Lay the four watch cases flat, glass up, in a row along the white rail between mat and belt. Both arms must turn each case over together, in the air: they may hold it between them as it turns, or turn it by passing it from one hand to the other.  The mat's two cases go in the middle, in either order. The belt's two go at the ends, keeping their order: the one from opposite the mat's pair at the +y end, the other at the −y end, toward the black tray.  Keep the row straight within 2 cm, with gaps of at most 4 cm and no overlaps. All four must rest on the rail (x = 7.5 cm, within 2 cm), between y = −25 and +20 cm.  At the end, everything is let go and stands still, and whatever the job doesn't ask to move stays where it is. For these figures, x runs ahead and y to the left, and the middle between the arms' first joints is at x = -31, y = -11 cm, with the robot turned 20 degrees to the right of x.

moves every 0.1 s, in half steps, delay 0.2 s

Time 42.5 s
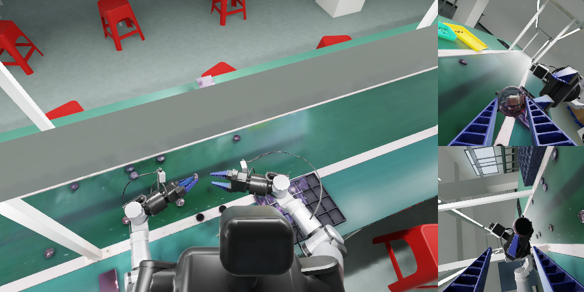C556 R488758388405508529502598481061e588746314 L472765392577496564546433441041e433758285

R470482517485508512500e470512500 L510458511501494489490e497500491
R472492516487508511500 L508464506500496494490e487498487
R475500515488508508500 L509472501501498497490
R476502510489506506500 L504484501
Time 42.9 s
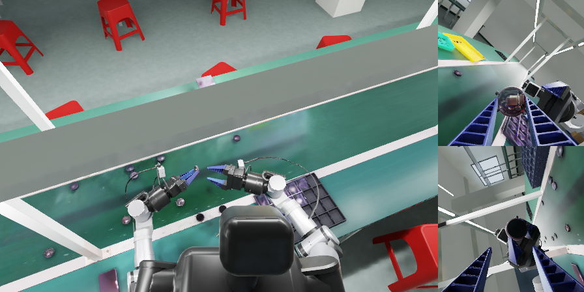C556 R483755392407503535491595469061e584747314 L474755395573490567542429443041e434758285

R477502508491504505500 L502496499
R481502507495502504500
R483502506 Le484494495
R486502507 Le482494496
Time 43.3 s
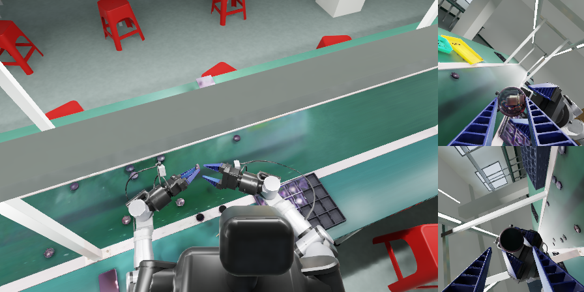C556 R479755393407502537488593465061e581748315 L474754395573489567542430443041e434758285

R487500506
R489502504
R489502504
R491502503
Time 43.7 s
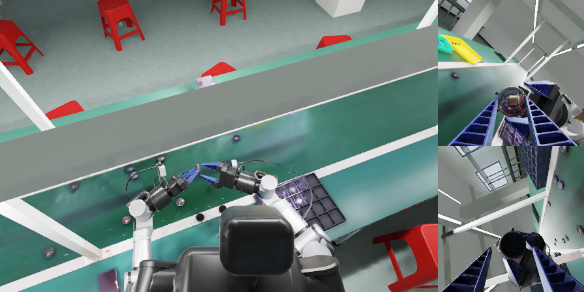C556 R476755395407502538487593465061e578748316 L474754395573489568542430443041e432758284

R491502503
R491502503
R491502503
R494502502 Le487496498
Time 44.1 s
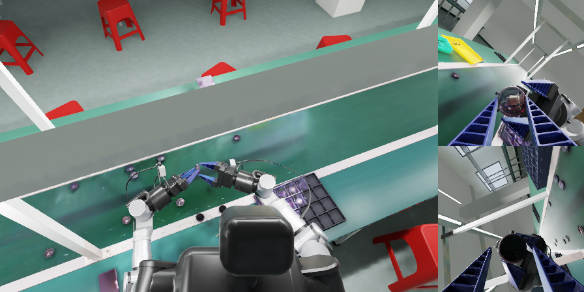C556 R475755395407502537487593465061e577747317 L474754395573489568542430443041e432758284

Re508494506 Le487496500
Re508494506
R502506499
hold
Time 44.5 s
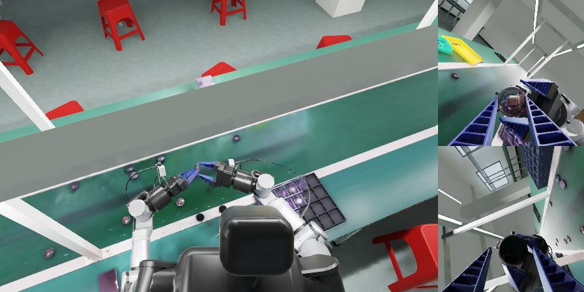C556 R474754395407501537487593465061e577747317 L474754395573489568543430443041e430757284

hold
hold
hold
hold
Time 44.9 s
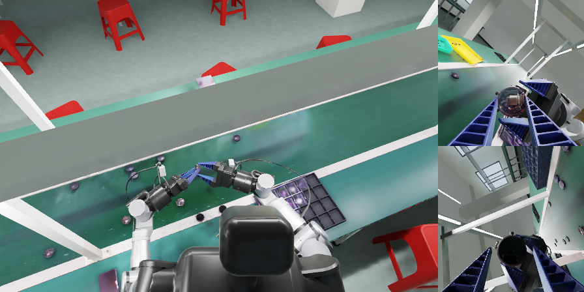C556 R474755395407502538487593465061e577746318 L474754395573489568542430443041e430757284

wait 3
R500498500500500500469
R500498500500500500469
R500498500500500500481
R498500501500500500489
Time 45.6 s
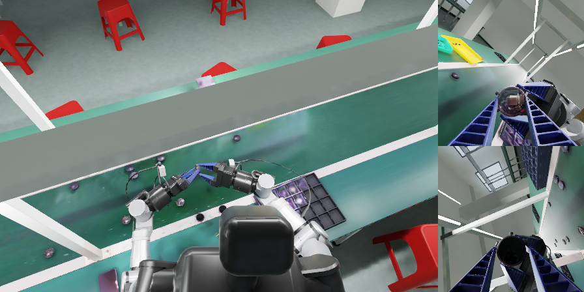C556 R474755395407502538487593465041e577746318 L474754395573489568542430443041e430757284

R498500501500500500489
R500500500500500500489
L498500501500500500521
L498500501500500500521
R513508502 L484498491500500500516
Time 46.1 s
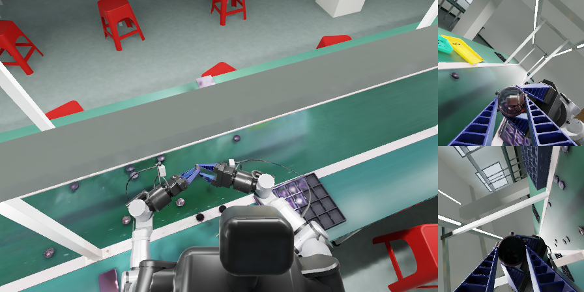C556 R474755395407502538487593465041e578746318 L474754395573489568542430443052e430757283

R525516504503498497490 L471496483
R528534495513494489490 L459512480
R523544486524488483490 L461526479497498503500
R517550477527486480490 L463544485493496504500
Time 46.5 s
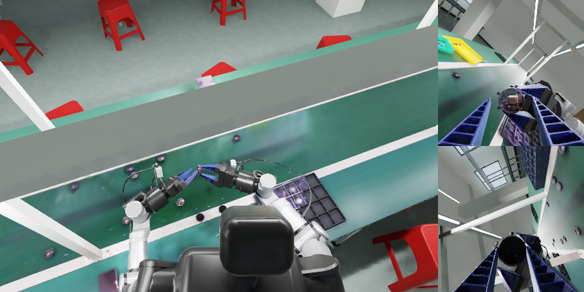C556 R477758395407503536492595469041e578746318 L470754393573489567542430442061e429757282

R516550478527486480490 L471550489494496506500
R512550475529484479490 L474554492491494510500
R511552475529484479490 L476554491487492513500
R510550473529484479490 L478554493486490515500
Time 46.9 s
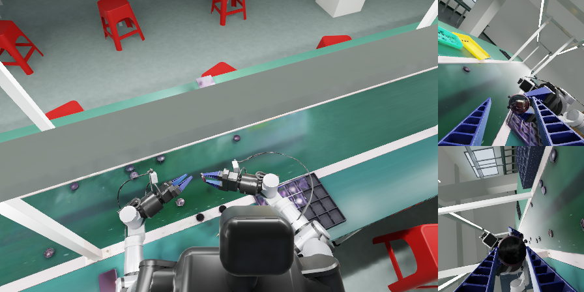C556 R480769390404511526508599490041e579746318 L463764390571496570548429447061e427756279

R510550473528484478490 L482556491484490516500
R511550471530484477490 L482556491483490519500
R509548471531484479490 L483556493480488522500e492496475
R509548470529484479490 L483554493479486524500e489494474
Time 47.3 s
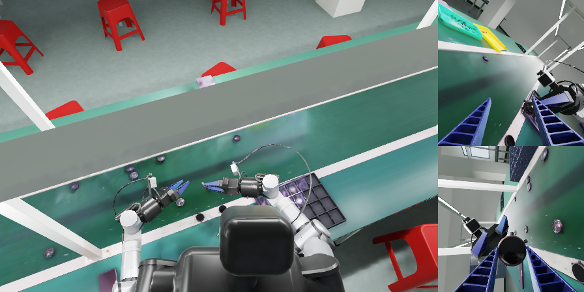C556 R482781383404522518526595517041e580745319 L458777389564515576562431462061e424755273

R509550470529484479490 L485550493479486524500
R509550471529484479490 L487552492479486526500
R507550472529484479490 L487552492479486526500
R508550474531486479490 L489552491477486525500
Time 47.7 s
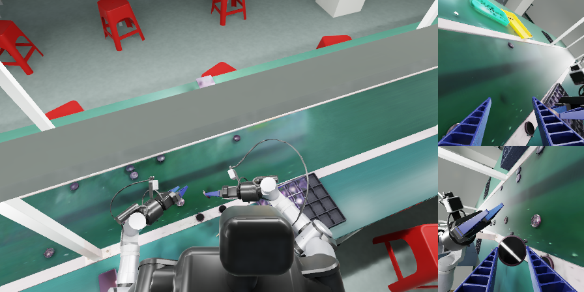C556 R483790378406532513535586538041e581745318 L454787388551536578575438479061e422754270

R507550472531486479490 L487552494477486525500
R507550472529484479490 L490550495479488526500
R508550474529484479490 L492548496479486524500
R508546480529484479490 L495544498479486524500
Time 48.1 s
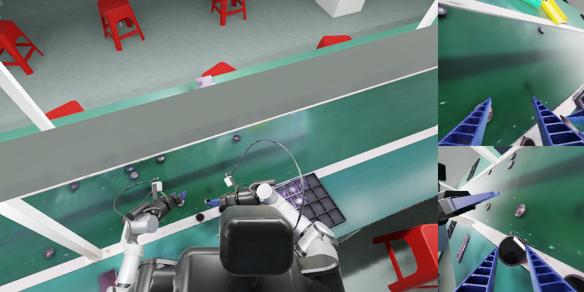C556 R485800373411544512542569559041e583746316 L450799386534557575588452497061e422754270

R504540482529484479490 L497538499479486524500
R502532487531484479490 L500532500478486522500
R501526489531482479490 L503526501478486522500
R500522494531482479490 L503522501480486522500
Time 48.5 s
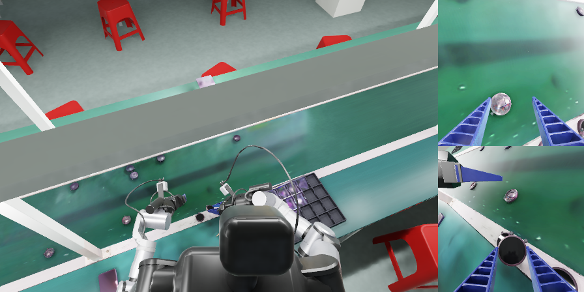C556 R486810369418556513543544579041e584746316 L448809385511575565595472516061e431758277

R501520497531484479490e499502498 L504522501481488519500
R499516498530484481490e497504497 L504520501483490519500e511498545
R496512495528484482490 L504516501484490516500e505494545
R496512495528484482490 L502514499488492515500
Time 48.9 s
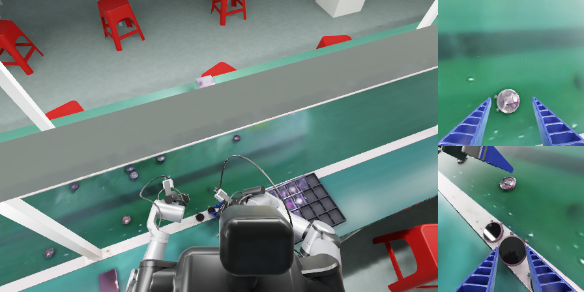C556 R487814370425564517539522590041e585745316 L448813385496583556595487527061e436759284

R497510497528484482490 L500514500489494512500
R497510499517492488490 L504514499492496507500
R495506498505496496490 L503510501496496506500
R497506497 L502508499e488492515
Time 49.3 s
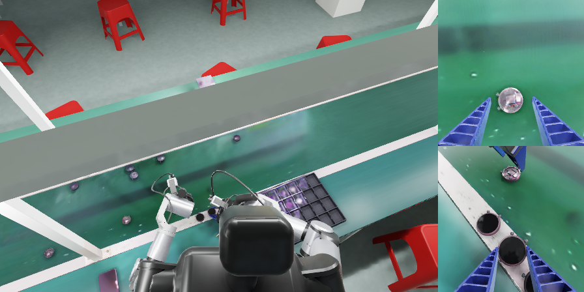C556 R487817370432569522532501595041e584745317 L447816385486586549595497531061e437758291

R500510500 L504510499e483492512
R497510499 L498510501499500503500
R499508498 L500508500
L501502502
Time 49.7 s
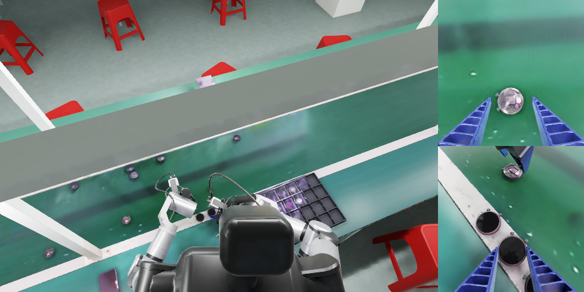C556 R487819369432570522531500595041e583746317 L448818385484586548595500533061e436757293

hold
hold
hold
R499500498500500500521 L502504499
R499500498502500499521 L500510500500498500500
